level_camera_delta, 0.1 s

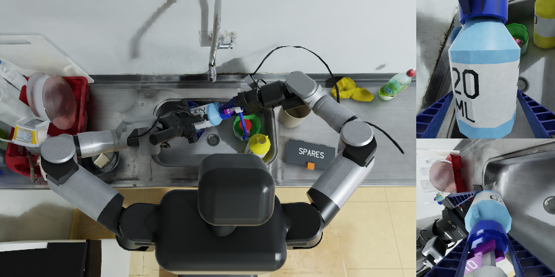R 61 944 443, -87 50 -1, 50 87 -1, 56. L -36 998 439, 60 63 49, 26 43 -86, 102. Camera 1218, 0 94 33, 100 0 0

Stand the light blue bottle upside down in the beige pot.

R500500500500500500459 L497502500501502497501
